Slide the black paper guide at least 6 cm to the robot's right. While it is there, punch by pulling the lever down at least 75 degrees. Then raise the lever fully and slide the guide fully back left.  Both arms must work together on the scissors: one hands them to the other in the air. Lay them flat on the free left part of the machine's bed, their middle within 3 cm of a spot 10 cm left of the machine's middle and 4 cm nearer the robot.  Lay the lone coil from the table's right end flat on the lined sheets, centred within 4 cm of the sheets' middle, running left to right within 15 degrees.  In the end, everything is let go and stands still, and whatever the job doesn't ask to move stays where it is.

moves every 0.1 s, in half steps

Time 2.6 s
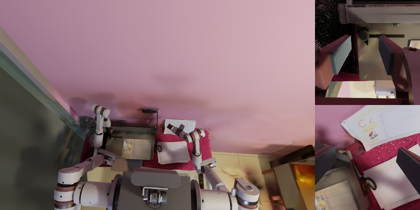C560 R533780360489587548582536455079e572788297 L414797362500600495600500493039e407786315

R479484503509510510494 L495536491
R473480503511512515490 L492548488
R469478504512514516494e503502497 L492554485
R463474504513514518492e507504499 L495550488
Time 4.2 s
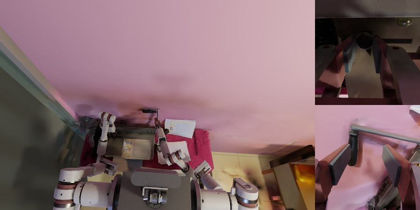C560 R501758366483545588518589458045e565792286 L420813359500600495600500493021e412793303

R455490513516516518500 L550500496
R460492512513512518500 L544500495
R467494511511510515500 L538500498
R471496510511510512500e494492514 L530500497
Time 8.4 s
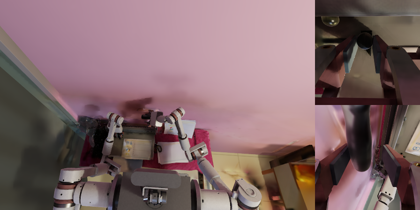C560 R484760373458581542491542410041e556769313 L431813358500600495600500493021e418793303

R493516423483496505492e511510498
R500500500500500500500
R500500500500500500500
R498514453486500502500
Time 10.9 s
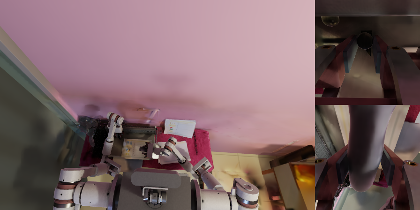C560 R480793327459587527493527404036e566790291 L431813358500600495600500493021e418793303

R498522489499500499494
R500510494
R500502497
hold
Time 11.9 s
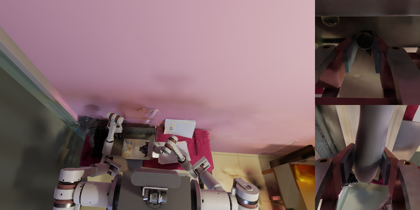C560 R480788329458587525494525403031e563787293 L431813358500600495600500493021e418793303

R503432545501498504500
R504428558503500506500
R506430567505500506500
R507438574508500503500
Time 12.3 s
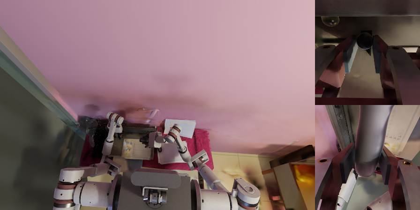C560 R481773341454585527493527404032e560779304 L431813358500600495600500493021e418793303

R509444578510500499500
R508452584513500499500e525452566
R508460587514500498500e534456561
R511470593514502495500
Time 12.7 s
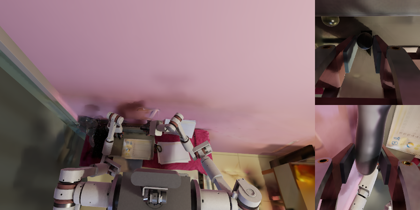C560 R482763359455582535494536407032e564770316 L431813358500600495600500493021e418793303

R509478594514502495500
R510486583517502495500
R510492571522502494500
R512494549529506490509
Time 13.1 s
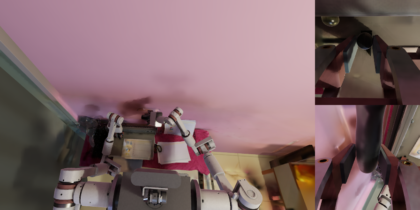C560 R484761376460578548494550414033e568766321 L431813358500600495600500493021e418793303

R514492530536508486509
R511484503542508484506
R512478481543512482500
R507478469542512484500e487516482
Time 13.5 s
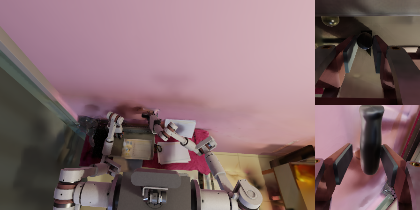C560 R488757377474563573495575434041e571767321 L431813358500600495600500493021e418793303

R502480463540512485500e479522476
R498492464533512489475
R497498476527510492475
R495506494520508493485
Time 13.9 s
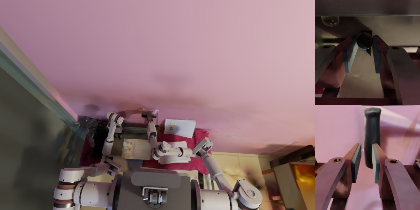C560 R488754372486544589496589455015e568770318 L431813358500600495600500493021e418793303

R494508508516508494500e485530465
R497512527510504496500e494538460
R499520538
R504514540
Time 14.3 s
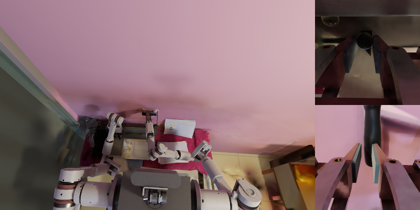C560 R487756378488538592497592462015e567774314 L431813358500600495600500493021e418793303

R503512533
R503508524e502514485
R502506517e498516480
R501508510
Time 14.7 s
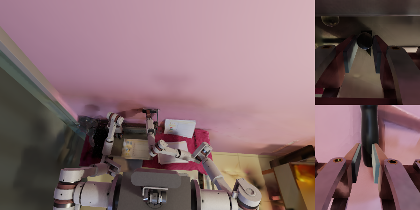C560 R487757382488538592497592461015e568776312 L431813358500600495600500493021e418793303

R501504510
R500502506
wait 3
R504494480 L487500501
R506484462 L474500501
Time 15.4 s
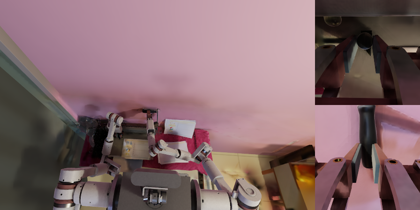C560 R488758381489539592497592461015e568776312 L430813359500600495600499493021e417793303

R507484445494484487500 L462500502
R509488435489468475500 L455500503
R519504440486460472500 L450500504
R528524448483458469500 L447500504
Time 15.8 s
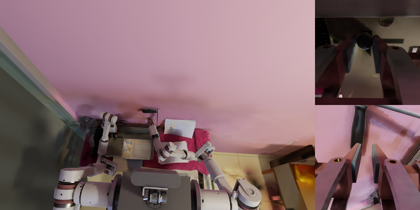C560 R490758367476551583525586455015e573775314 L420813359500600495600499493021e411793303

R533538456482458468500e547508504 L453500502
R533544462482458468500e547508501 L459500502
R536548462482458468500 L470500503
R536546465485458468500 L480500502
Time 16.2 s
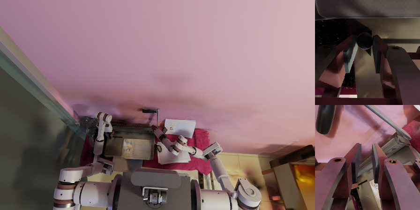C560 R497768357466569564561568459015e582776316 L413813360501600495600499493021e406793303

R535548464482458468500 L489500502500500500514
R535548464481458466500e518500502 L496500501500500500514
R536546465483460467500e510502499 L497498500500500500511e516500499
R532548461482460468500 Le518500500
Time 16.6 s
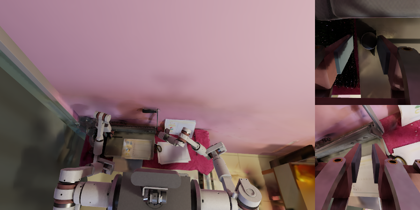C560 R504776350467583546583548473015e587775317 L411813360500600495600499493034e406793303

R532550463482458468500 L504480499497496500500
R533552468482458468500 L501460499496492501500
R527558470483458467500e493498501 L511442503494490500500
R520560474483456467500e482502498 L520430504494488500500
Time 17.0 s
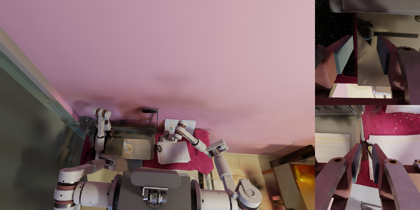C560 R512790342481596522598519503015e589772320 L413804359500599490600500499034e411789310

R510564478481458466500 L539434505494488500500
R505568485481458466500 L556440506493488498500
R500566492490474480500 L554452503493488498500
R497562494498492491500e495530470 L547462504496490498500
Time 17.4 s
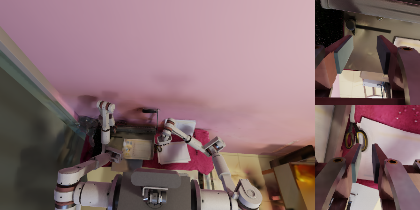C560 R512805340497600509597501526015e586772321 L422793359501599485600500510034e422782319

R497552494e495536464 L527478503
R497542494 L508494500
R499522496
R500506497
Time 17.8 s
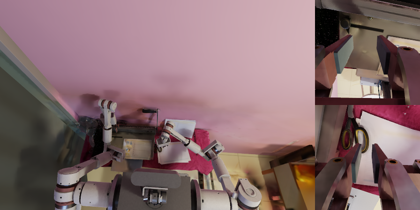C560 R511811338497600508596501527015e586776316 L425790360502599485599500511034e425780321

hold
hold
hold
hold
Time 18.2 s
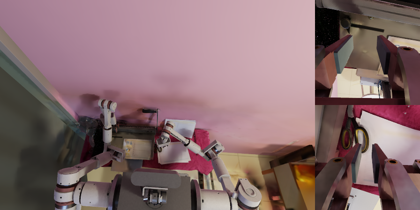C560 R511811338497600508596501527015e586777316 L425791360502599485599500511034e425780321

hold
R500518503
R500534506500498500500
R503546503500496500500
R501552504500496500500
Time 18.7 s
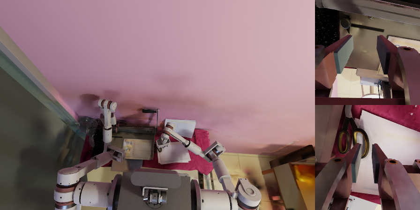C560 R511819339497600509596501529015e588779314 L425791360502599485599500511034e425780321

R501546501
R503538500e503522473
R500528500e499520474
R499518499
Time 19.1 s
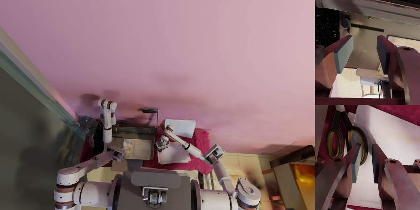C560 R512827339497600508596500529015e589782310 L425791360502599485599500511034e425780321

R501508499499500501485
R500502500500500500485
R500500500500500500493
R499500499500500500493
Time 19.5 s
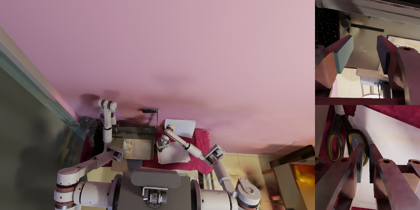C560 R512827340497600508596501529007e590783309 L425791360502599485599500511034e425780321

R500502500500500500493
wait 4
R505494493
R509488486
R517490480
R521492473
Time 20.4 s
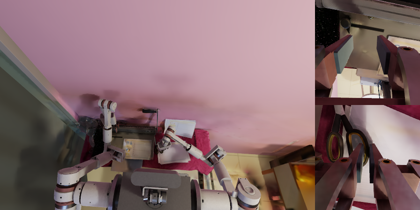C560 R514826336497600508596500529007e591783308 L425791360502599485599500511034e426780320

R522478467 L521498497497496500500
R520460466 L543498494496490498500
R511442474501496501493 L564498491495484497500
R501428480500492503493e475490511 L577496487495480497500e550492490
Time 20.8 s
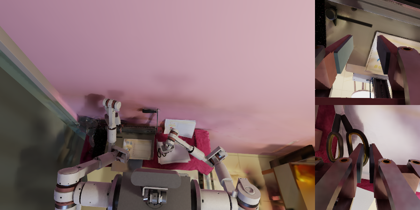C560 R519817329497600508595500531007e592783308 L435790358505598482598499521034e434778319

R493426490497486505493e472486517 L590494486495480497500e554488489
R486426491497478508493 L593496487493478498500
R463448512498476510493 L596494484492478497500
R440470532498476510493 L596494484493478495500
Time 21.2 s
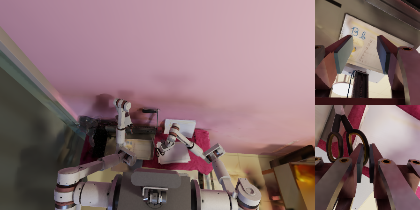C560 R512804330490599504588507546007e586779313 L455789355510597478592499538034e446775317

R437480535497478508493 L586496488495480497500
R439484534498480507493 L574496487493484498500
R449488530498482507493 L560496489495486497500
R458490525497484505493e468486507 L549498491496488498500
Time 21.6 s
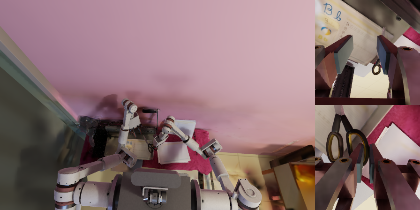C560 R500801337484599500580513559007e580773318 L470788353515596475586499550034e446775317

R464490519498486504493e469490504 L526500496497494500500
R465492515498488504493 L506500500
R484496509 Le475504511
R497498503 Le475504511
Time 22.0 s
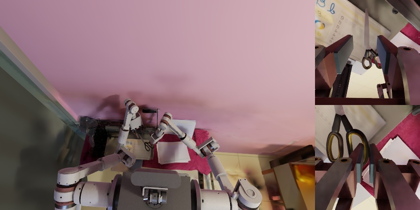C560 R495800340482598498575515564007e576771319 L473789352516595474586500551034e445776317

hold
hold
hold
hold
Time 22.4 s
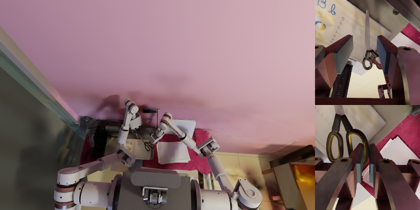C560 R495800340482598498575515564007e576771319 L473789352516595474586500551034e444776318

hold
hold
L506514492500500500496
L512528484
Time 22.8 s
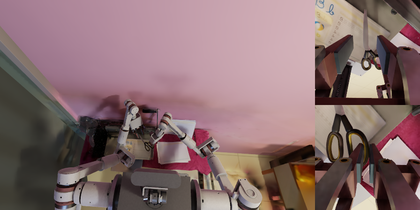C560 R495800340482598498575515564007e576771319 L474790351516596475586499551032e443777317

L515538478500498500495
L517542477e458530486
L512540481e446526497
L504536486
